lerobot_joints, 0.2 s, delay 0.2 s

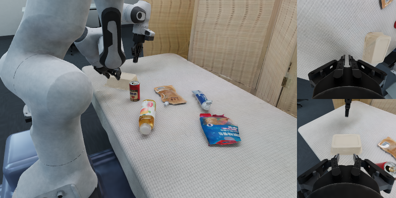R joints 26 27 34 -127 -117 158 74, 275 284 87, 44 44 -78, 71 -71 0, 50. L joints 13 23 12 -119 -3 127 28, 474 481 88, -23 -7 -97, -69 -69 22, 13. Camera 40 -707 526, 35 79 -50, 91 -40 0
{"right_j1.pos": 25.8, "right_j2.pos": 27.1, "right_j3.pos": 34.2, "right_j4.pos": -127.4, "right_j5.pos": -116.8, "right_j6.pos": 158.4, "right_j7.pos": 73.6, "right_grip.pos": 59, "left_j1.pos": 13.2, "left_j2.pos": 23.0, "left_j3.pos": 12.1, "left_j4.pos": -118.5, "left_j5.pos": -3.3, "left_j6.pos": 127.2, "left_j7.pos": 28.0, "left_grip.pos": 16}

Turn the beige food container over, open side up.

{"right_j1.pos": 26.2, "right_j2.pos": 32.6, "right_j3.pos": 34.5, "right_j4.pos": -125.7, "right_j5.pos": -129.3, "right_j6.pos": 153.3, "right_j7.pos": 83.0, "right_grip.pos": 59, "left_j1.pos": 13.5, "left_j2.pos": 26.1, "left_j3.pos": 11.6, "left_j4.pos": -119.5, "left_j5.pos": -3.9, "left_j6.pos": 131.3, "left_j7.pos": 27.9, "left_grip.pos": 16}
